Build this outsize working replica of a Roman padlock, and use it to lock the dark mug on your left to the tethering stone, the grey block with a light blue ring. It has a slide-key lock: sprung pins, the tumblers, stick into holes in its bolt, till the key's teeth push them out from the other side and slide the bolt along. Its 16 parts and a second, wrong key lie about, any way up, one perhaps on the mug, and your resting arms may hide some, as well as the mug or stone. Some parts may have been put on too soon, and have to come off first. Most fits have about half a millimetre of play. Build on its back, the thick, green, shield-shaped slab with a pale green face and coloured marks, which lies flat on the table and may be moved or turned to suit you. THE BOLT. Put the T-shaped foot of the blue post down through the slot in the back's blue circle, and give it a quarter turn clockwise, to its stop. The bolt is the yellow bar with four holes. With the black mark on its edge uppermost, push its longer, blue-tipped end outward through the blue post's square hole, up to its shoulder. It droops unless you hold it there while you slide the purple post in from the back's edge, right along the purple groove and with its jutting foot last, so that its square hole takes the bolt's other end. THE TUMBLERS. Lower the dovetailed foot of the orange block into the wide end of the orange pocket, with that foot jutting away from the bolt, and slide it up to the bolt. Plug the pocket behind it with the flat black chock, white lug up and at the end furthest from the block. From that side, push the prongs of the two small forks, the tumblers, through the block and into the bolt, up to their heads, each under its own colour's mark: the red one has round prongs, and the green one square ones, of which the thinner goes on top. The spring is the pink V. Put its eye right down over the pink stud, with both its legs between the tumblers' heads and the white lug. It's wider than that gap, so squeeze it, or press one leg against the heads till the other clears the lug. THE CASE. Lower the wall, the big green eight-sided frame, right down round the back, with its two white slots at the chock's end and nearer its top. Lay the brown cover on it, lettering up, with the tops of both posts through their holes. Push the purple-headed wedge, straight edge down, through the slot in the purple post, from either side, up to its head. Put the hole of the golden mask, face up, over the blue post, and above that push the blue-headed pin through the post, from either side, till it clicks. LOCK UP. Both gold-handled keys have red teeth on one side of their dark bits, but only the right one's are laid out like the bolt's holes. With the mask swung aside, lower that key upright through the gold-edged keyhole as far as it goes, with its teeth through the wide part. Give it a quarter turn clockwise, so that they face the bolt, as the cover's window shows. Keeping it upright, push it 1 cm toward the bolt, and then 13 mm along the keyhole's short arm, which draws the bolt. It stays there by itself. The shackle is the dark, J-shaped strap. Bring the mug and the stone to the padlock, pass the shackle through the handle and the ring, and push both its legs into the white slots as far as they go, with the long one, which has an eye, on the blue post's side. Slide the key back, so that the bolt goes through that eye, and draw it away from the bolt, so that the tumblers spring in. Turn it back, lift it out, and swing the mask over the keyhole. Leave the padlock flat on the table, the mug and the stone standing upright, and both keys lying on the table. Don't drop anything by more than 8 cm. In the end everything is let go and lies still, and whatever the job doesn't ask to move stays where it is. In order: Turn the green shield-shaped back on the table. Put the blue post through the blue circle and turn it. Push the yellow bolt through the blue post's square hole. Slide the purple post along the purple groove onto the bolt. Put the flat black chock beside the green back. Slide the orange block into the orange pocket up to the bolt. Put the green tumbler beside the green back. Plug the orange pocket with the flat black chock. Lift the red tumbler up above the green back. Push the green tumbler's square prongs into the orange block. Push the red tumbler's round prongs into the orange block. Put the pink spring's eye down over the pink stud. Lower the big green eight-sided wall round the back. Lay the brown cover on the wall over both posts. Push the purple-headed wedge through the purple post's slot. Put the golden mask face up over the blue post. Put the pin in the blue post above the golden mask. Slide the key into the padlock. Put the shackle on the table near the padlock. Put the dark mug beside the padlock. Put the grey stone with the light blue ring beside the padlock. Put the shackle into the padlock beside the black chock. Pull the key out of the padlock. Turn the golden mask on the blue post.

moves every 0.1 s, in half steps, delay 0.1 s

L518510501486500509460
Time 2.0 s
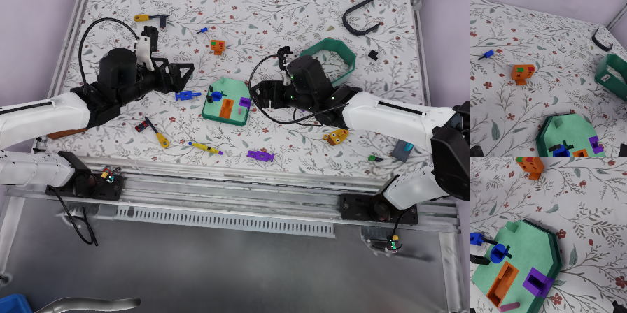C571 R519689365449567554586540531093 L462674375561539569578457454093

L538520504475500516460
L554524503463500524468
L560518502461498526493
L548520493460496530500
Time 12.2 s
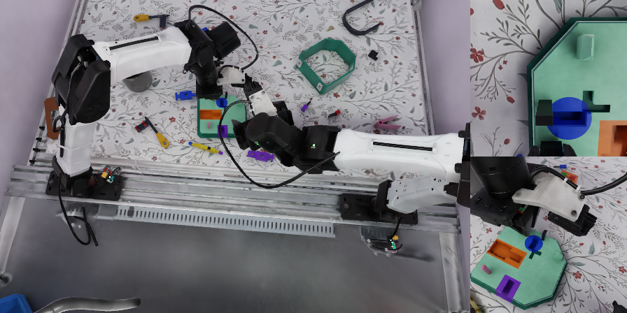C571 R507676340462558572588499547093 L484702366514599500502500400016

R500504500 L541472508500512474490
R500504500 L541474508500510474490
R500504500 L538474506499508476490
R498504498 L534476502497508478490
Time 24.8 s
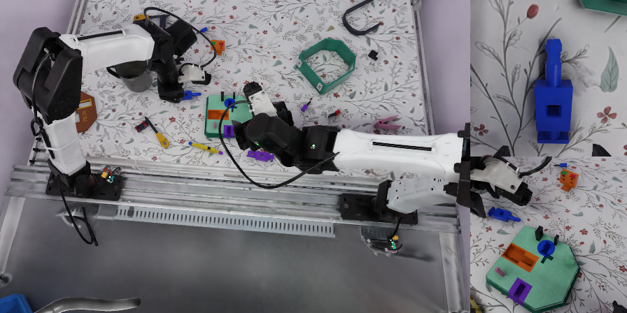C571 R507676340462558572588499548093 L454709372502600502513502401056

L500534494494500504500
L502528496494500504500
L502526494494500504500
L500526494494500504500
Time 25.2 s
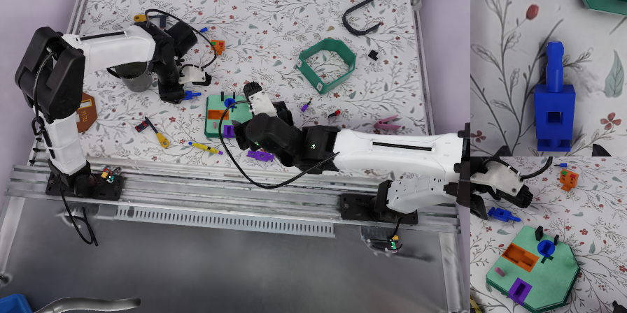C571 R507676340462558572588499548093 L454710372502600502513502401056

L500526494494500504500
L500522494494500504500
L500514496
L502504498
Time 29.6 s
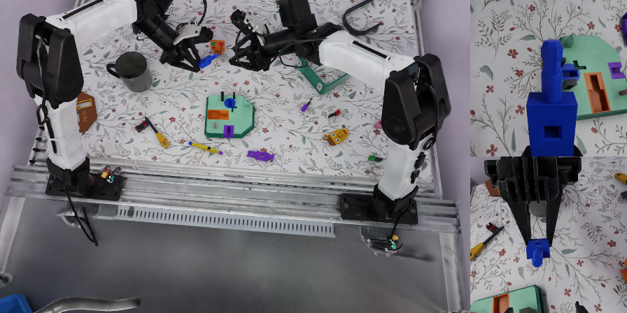C571 R495673380413548508519519596042 L473686380565572475484481403023

R492484494502494506500
R494490496
R496496496
hold
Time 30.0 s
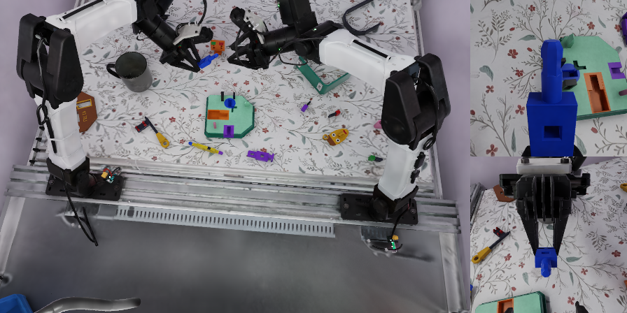C571 R494671379411545506516519597042 L473686380565572475484481403023

hold
hold
hold
hold
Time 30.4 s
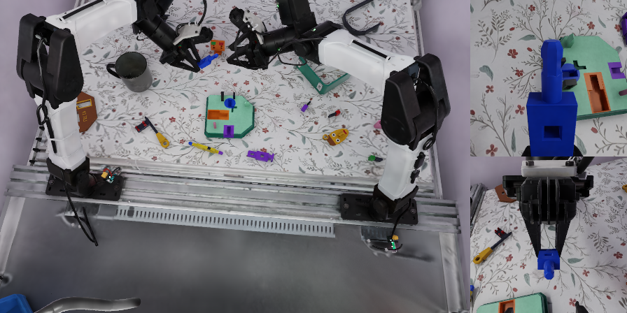C571 R493671379411545505515518597042 L473686380565572475484481403023

hold
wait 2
R492506502
R484512505
R476516505498500498500
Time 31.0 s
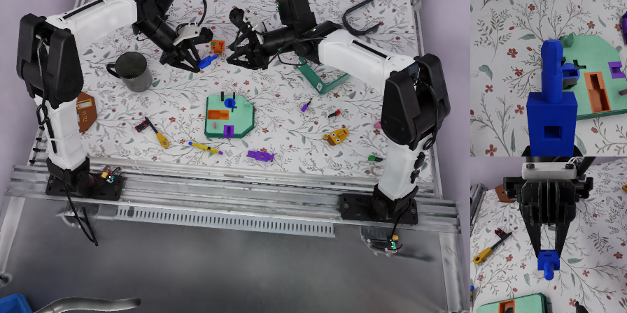C571 R493671379411545505515518597042 L473686380565572475484481403023

R472520508
R471520510
R471520510
R471518510
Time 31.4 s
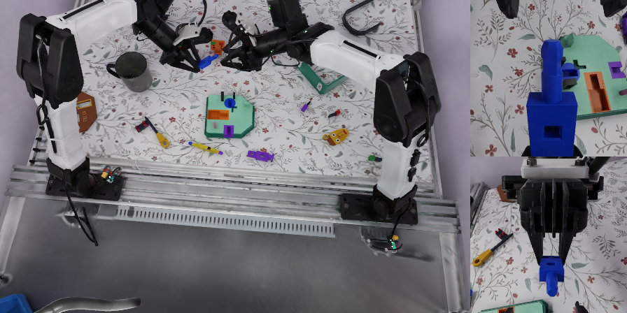C571 R488674379411545503513519597042 L473686380565572475484481403023

R475516510
R479512511
R487508513
R489506515
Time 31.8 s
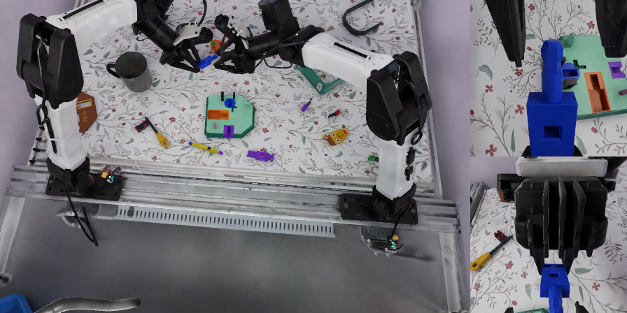C571 R484676379411545502513519597042 L473686380565572475484481403023

R489508513
R485512511
R483514509
R488510509
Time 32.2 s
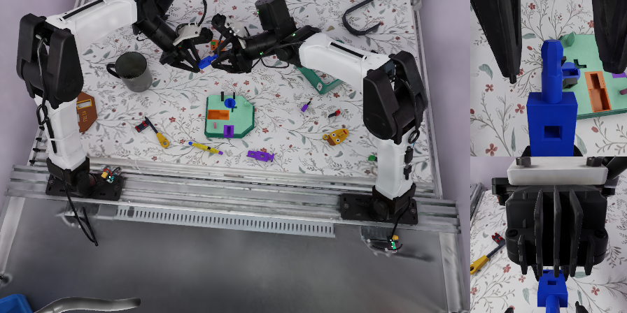C571 R482676379411545503513519597042 L473687380565572475484481403023

R495506510
R499502512
R501500512
R501502512
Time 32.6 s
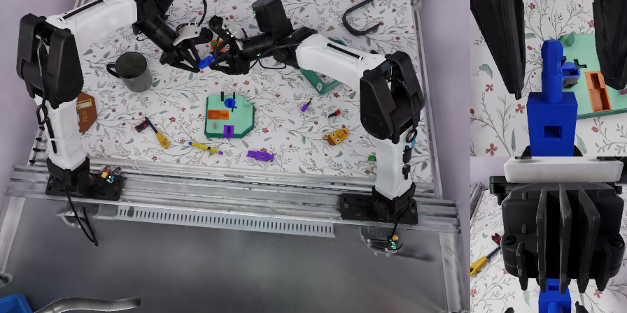C571 R482677379411545503513519597042 L473687380565572475484481403023

R501504510
R500504506
R502504504
hold
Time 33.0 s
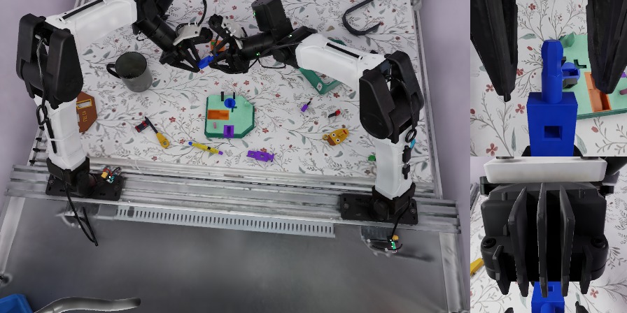C571 R482677380411546505515519597042 L473686380565572475484481403023

hold
hold
R500500500500500500460
R500500500498500500460
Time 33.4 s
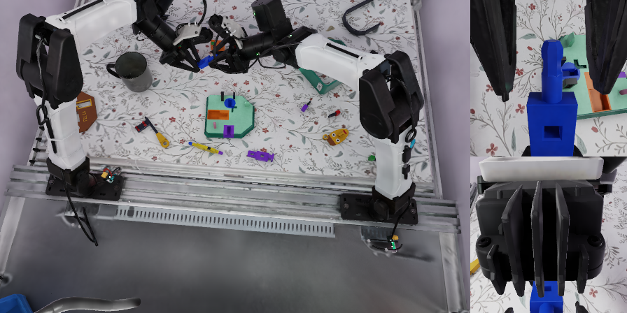C571 R482677380411546505515519597027 L473686380565572475484481403023

R502500500498500500473
R500500500498500500491
R500500498498500500491
R500500498498500500491
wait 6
L500500500500500500531
L500500500500500500531
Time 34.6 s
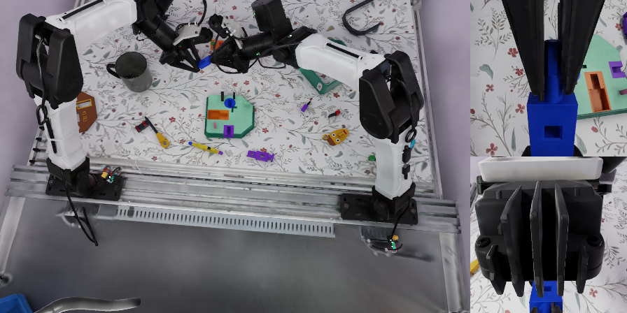C571 R482677380411546505515519597009 L473686380565572475484481403024

L500500500500500500529
hold
hold
hold
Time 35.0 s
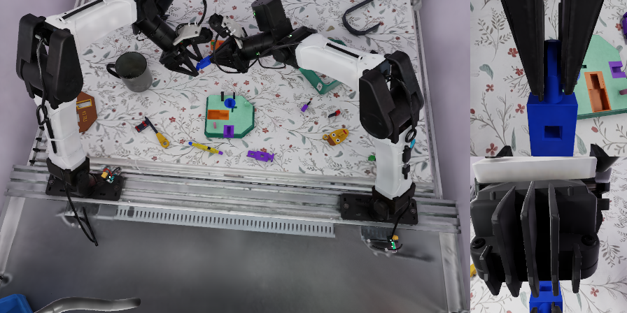C571 R482677380411546505516521596009 L473686380565572475484481403053

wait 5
L492498502
L482494505
L468490508
L457484511
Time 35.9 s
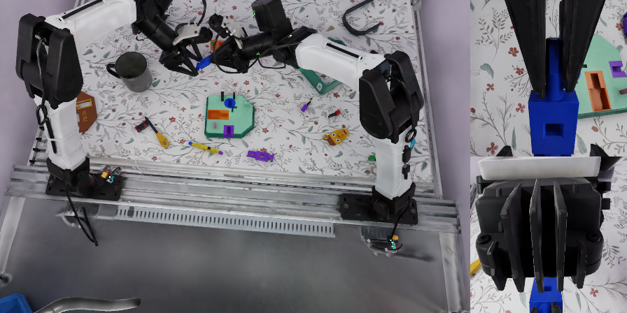C571 R482677380411546505516520597009 L471686381565572476485480403053

R498494496501500484491 L450478509
R496488492502500470491 L448472507
R499482484505500456491 L466474504
R508488471505500446491 L482476501504506498500
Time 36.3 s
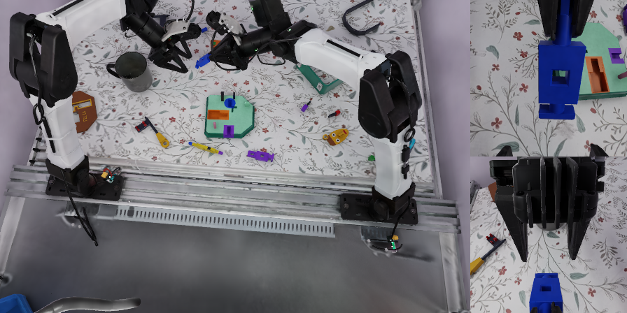C571 R480671381415553506516515598009 L463685383565572476487479403053

R529508454500500436491 L498480500504506498500
R547520447498498430491 L504482500504506498500
R565528444498498430491 L504482502504504496500
R573528442498496432491 L504484504506504496500
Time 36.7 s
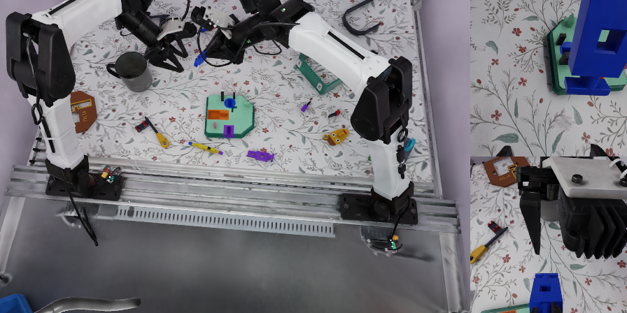C571 R481666376428569506516508598009 L463684382564572476486479403053

R573528444498494438491 L504486504504504498500
R567526450499494444491 L504490502
R563530452501492446491 L504492500
R563532454501490448491 L502502498
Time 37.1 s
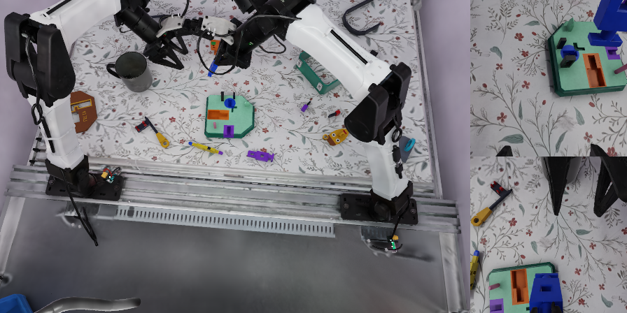C571 R488666369445583504513504599009 L463682383565572477485483403053

R554542461501490450491 L500506496
R548550469501488454491 L500506498
R533570482502490458491 L500506498
R524588493502490462491 L500506498
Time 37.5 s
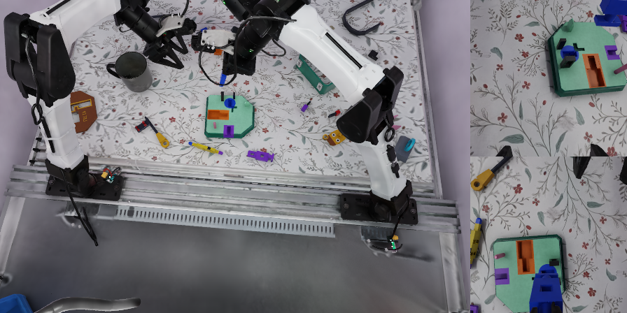C571 R492673364462592501506502600009 L463682383565572476485482403053

R514590499502492468491 L500504498
R510582501504494474491 L500506498
R510562501505496480491 L500506498
R510554501503498484491 L500504498
